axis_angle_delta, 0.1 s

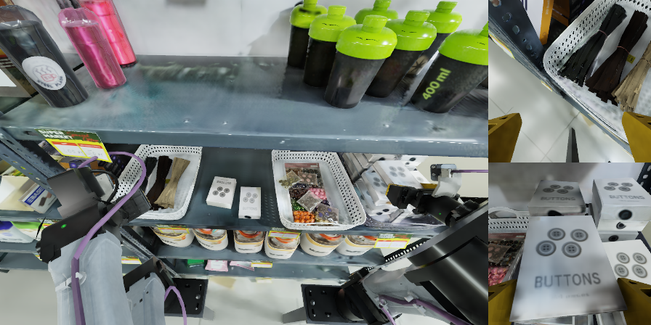R 266 -431 147, 90 8 -42, 7 -100 -2, 87. L 163 366 136, 51 43 -75, 64 -77 0, 93. Camera -57 27 584, 67 2 -74, 4 -100 0

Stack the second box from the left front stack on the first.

right position: 0.0 0.1 0.9; rotation: -0.38 -0.91 0.16 2.4; gripper: 4.7
left position: 0.0 0.0 0.0; gripper: 9.3
